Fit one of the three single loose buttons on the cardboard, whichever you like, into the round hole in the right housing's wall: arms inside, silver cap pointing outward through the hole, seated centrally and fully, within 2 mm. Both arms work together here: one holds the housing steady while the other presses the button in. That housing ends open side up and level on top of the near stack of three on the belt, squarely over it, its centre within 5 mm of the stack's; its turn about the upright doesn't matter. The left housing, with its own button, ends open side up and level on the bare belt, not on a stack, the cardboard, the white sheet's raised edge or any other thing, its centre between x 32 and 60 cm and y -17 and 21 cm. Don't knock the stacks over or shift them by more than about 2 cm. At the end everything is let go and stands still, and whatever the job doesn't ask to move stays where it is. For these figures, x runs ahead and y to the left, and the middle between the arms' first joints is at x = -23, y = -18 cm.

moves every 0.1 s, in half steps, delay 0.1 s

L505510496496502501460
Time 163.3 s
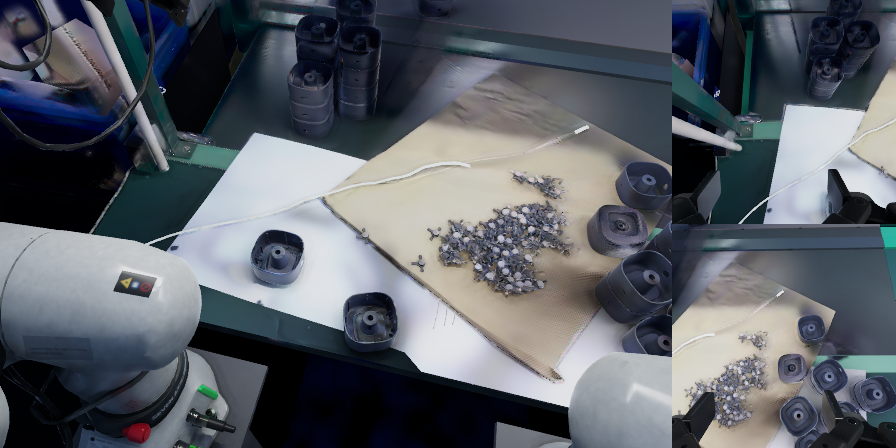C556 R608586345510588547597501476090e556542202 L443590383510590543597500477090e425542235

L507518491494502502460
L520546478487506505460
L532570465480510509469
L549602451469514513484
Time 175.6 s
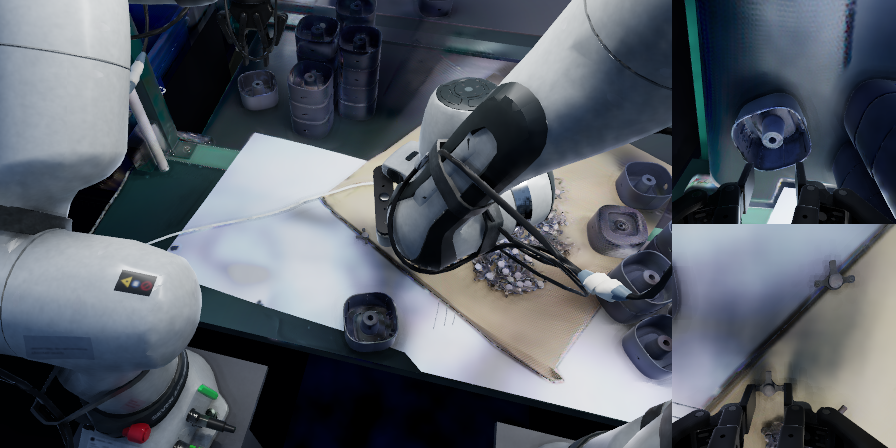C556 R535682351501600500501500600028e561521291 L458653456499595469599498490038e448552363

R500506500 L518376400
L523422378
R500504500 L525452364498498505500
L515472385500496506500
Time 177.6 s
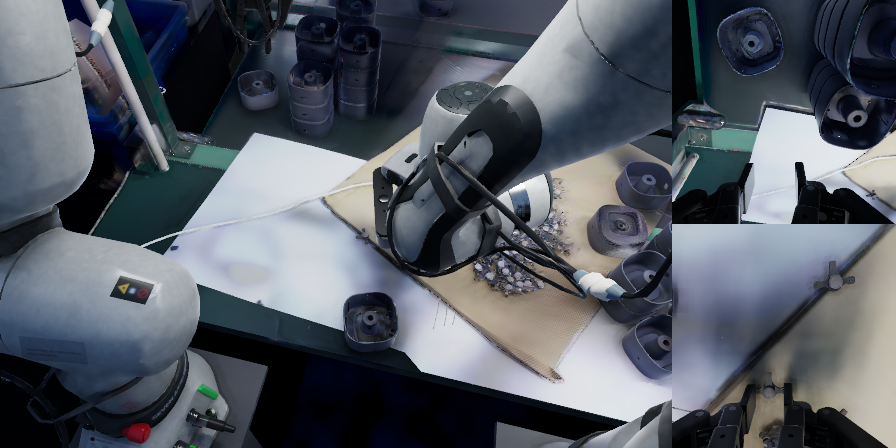C556 R535682351501600500501500600028e560521291 L463639433497595468600499490038e448532345

R503502497500500500473 L504502494500500500515
R503502497500500500473 L507500483500500500515
R503502497500500500473 L519496451502502499515
R504504494498500501489 L529488420
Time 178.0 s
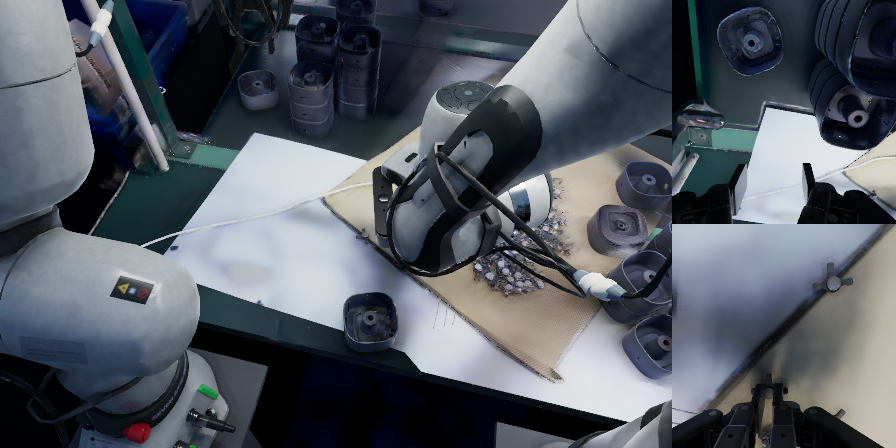C556 R535682351500600501500499600010e560521291 L463639433497595468600499490053e448530343

R504504494498500501491 L548484401511518488500
R504504494498500501491 L563480394519532476500
R504492494500500500491 L566482405524542466500
R504478494 L567484413526548459500
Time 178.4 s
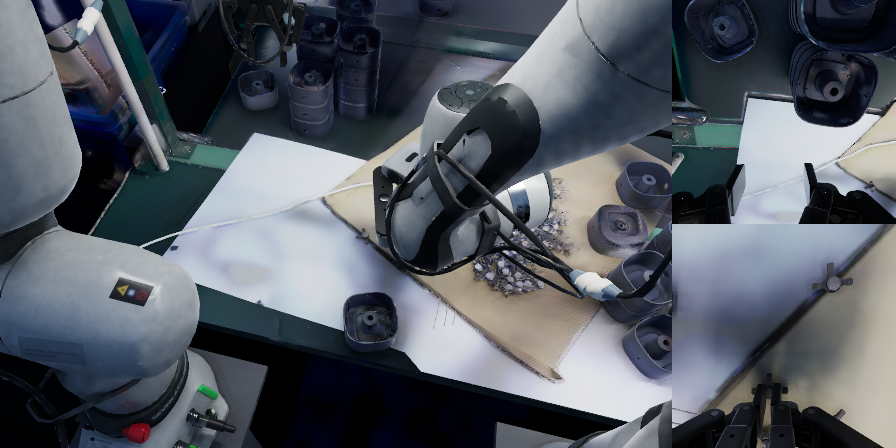C556 R535682351500600501500499600010e560521291 L471639422500597475597494478053e447525333

R503454497 L564490427525548457500
R503430501499502503491 L564494440527550457500
R500412519501504515491 L563498450527550457500
R500398536502506525491 L563498457527550457500
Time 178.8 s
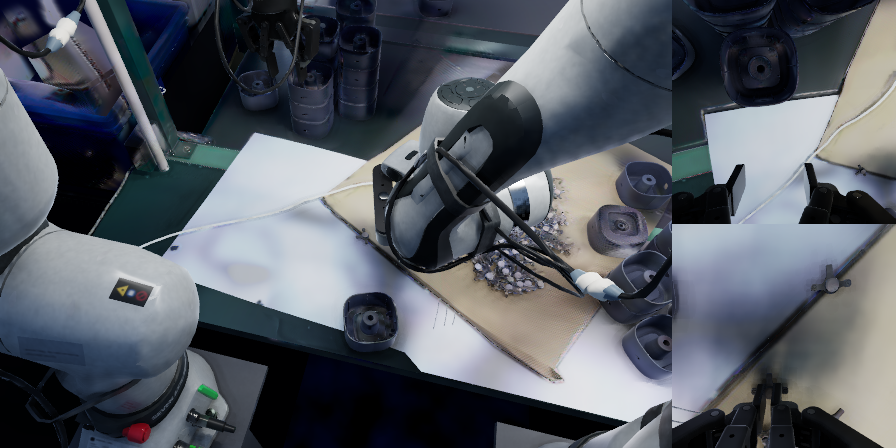C556 R534679352498600500501500600010e561520289 L481639414516598486585480452053e445519320

R498396562506508540491 L562496459527550457500
R498400579508512552491 L563494463527550457500
R493404596506514561491 L564492465528550459500
R490406605508514567491 L567492466528550459500
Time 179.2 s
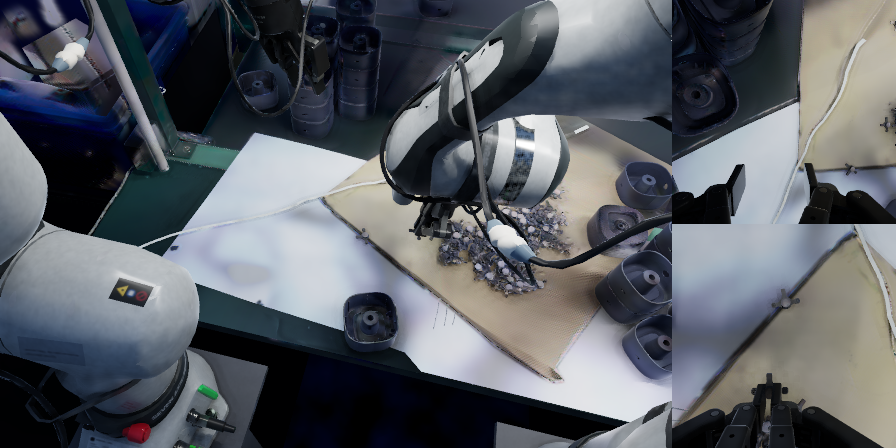C556 R533668362475597504508497600010e565518285 L489640409533594492564472429053e444517315

R487406615508514571491 L567492466528550459500
R486408619510514571491 L567492468530550458500
R488418617508514567491 L566490471530548458500
R489430610506512561491 L566490471530548458500
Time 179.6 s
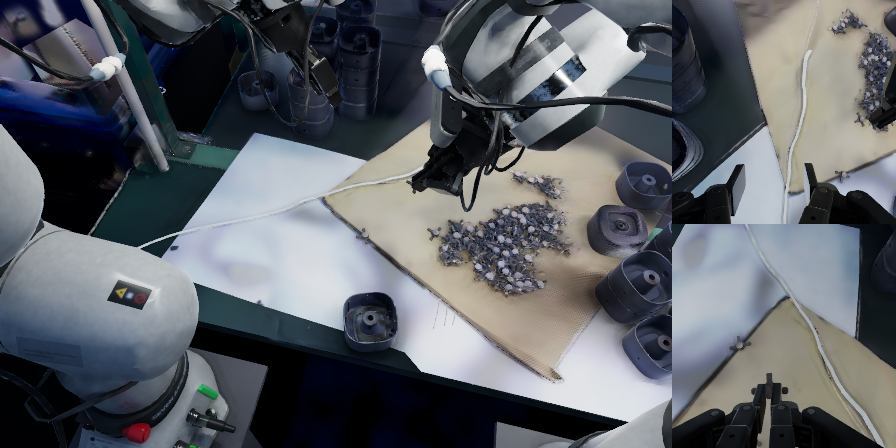C556 R532655378443581513518497598010e569519287 L498641405550586493537472411053e444516313

R490446594505510551491 L567490473530548458500
R490454580504508543491 L569490472530550458500
R491464560503504533491 L569492474527550457500
R492466545502502525491 L571496478525550457500
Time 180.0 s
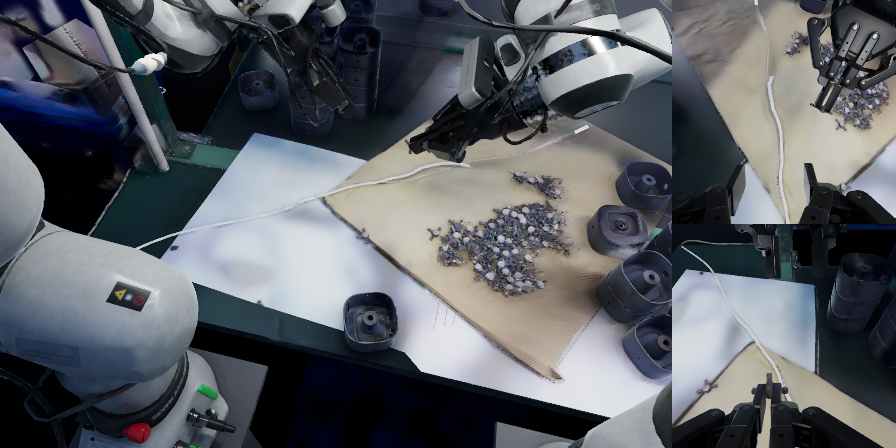C556 R530650390427566518524500597010e570521294 L507641400564576491508482402053e444517314

R495470529501500516491 L572502481524544460500
R500472517501500510491 L573506490522540460500
R501472508503498508491 L575510495518532466500
R501474504503498508491 L578514500515528471500
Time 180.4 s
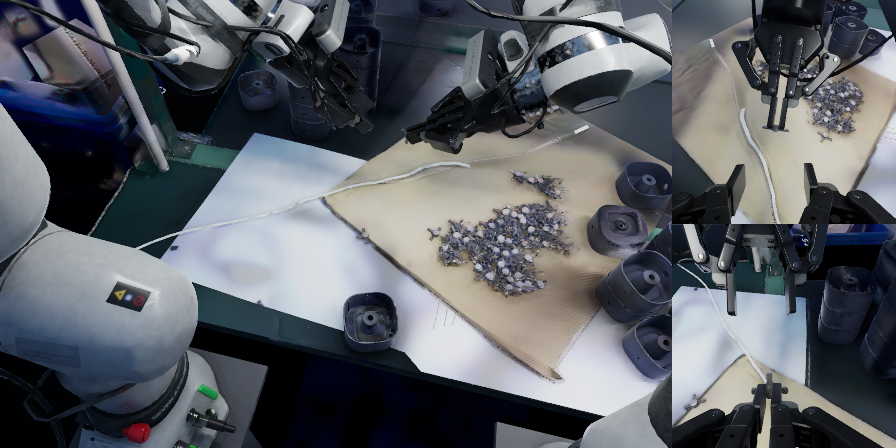C556 R530650393425563519525501597010e570523298 L514643394573567484484493402053e446518318

R501474504503498508491 L580520506509518478500
R501474504502498506491 L581524508507510483500
R504476505 L572522511504504488500
R505482502 L560518515503502490500
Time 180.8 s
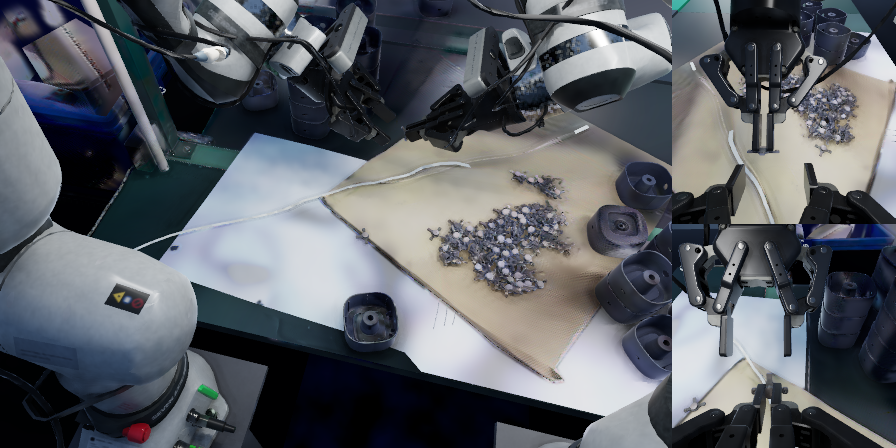C556 R530648394423561519524500597010e571523298 L523647391575563480476497403053e448520323

R503488497 L545508518504500492500
R500492494 L533500522504498492500
R499494492 L526496525504498492500
R499496492 L523494524504498492500
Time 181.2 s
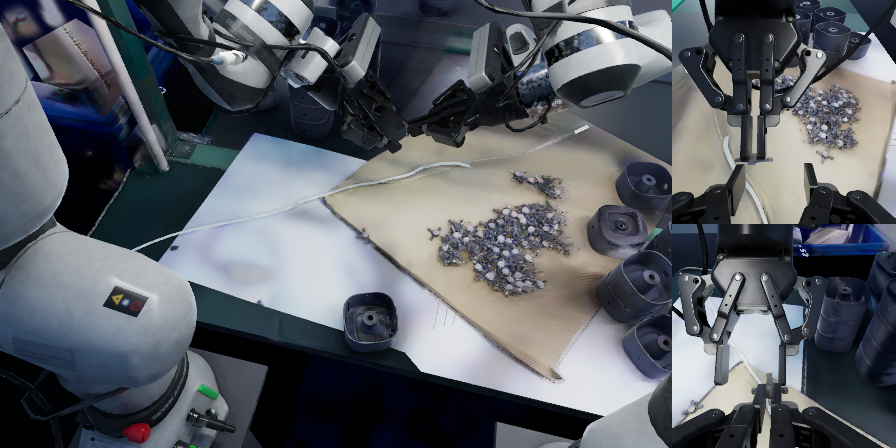C556 R530647395423560519524500597010e571523298 L526649391575562479475497403053e450521326

R499496492 L522494522504498492500
R499498492 L522494522504498492500
R501500491 L519496519502498493500
R500502489 L515498512
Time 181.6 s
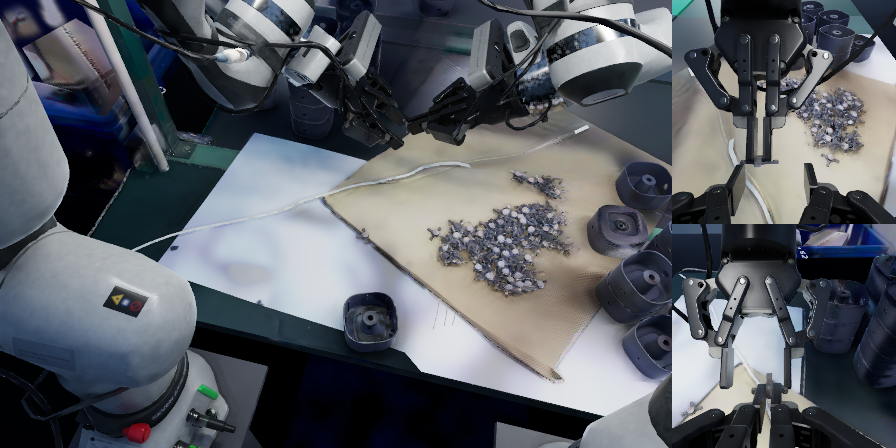C556 R530646395422560520525500597010e571522297 L527649393577561480476499403053e450522326

R499504490 L511498507
R500504494 L504498501
hold
L495496498
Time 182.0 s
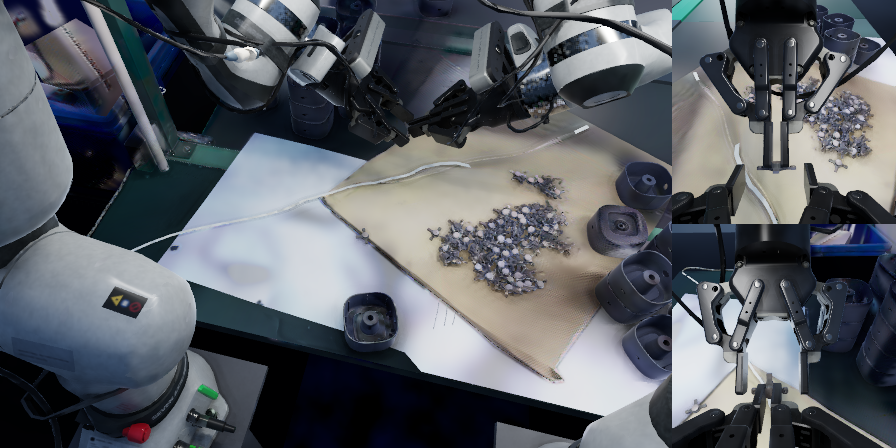C556 R530646393423560519524500597010e571522297 L529649394577560481476499403053e451522328

L495496498
L495496498
L495496498
L495498498
L497498497
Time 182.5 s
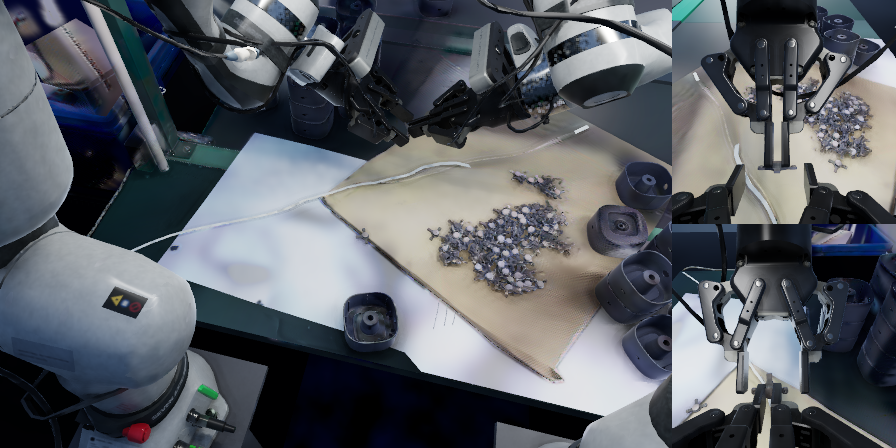C556 R530646393423560519524500597010e571522297 L529649394578560480476499403053e451522328

L497498497
L497498497
L497498497
L497498497
L497498497
L497498497
L497498497
L497498497
L497498497500502500460
L497498497500502500460
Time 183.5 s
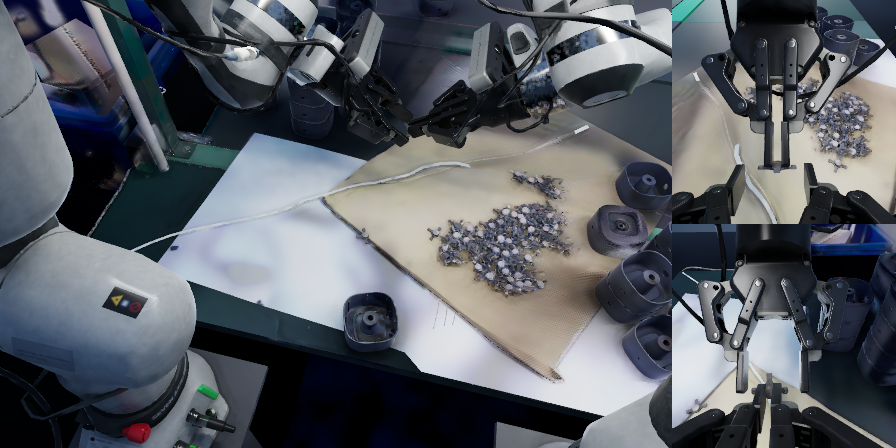C556 R530646393423561519524500597010e571522296 L529649394578560480476499403053e451522328

L497498497501500502460
L497500497501500502462
L497500499501500502468
L497500499501500502468
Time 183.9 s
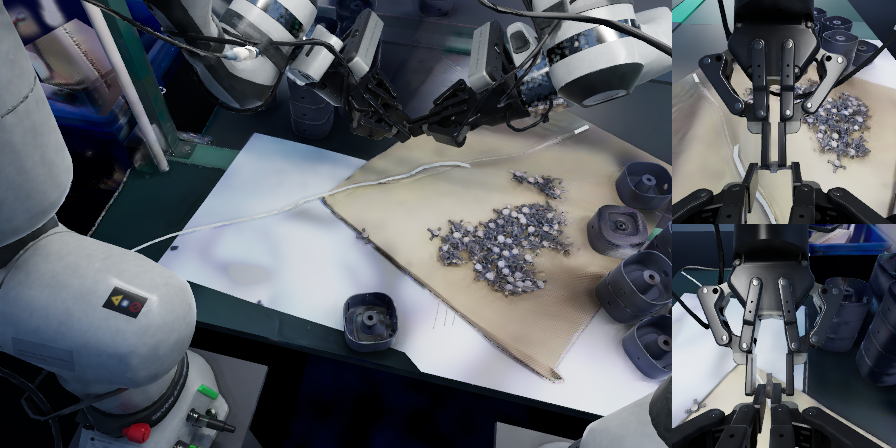C556 R530646394423561519524500597010e571522296 L529648394578559480476499403032e451522328

R500502500498500501514 L499500498501500502468
R500502500498500501513
R509494497500500500513
R520486495501500502507
